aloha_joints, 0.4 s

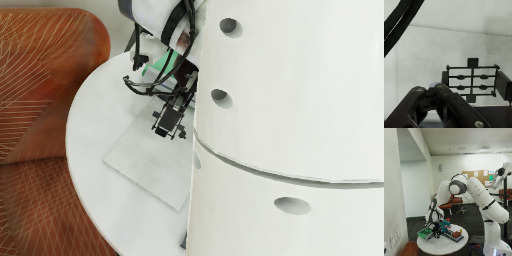R joints 16 35 -37 -125 37 149 77, 502 -223 62, 1 -1 -100, 80 -60 1, 62. Camera 0 197 702, 52 -50 -69, -30 -86 40
[0.272, 0.610, -0.646, -2.180, 0.653, 2.596, 1.345, 0.70]

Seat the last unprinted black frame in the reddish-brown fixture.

[0.383, 0.374, -0.787, -2.427, 0.535, 2.643, 1.364, 0.24]
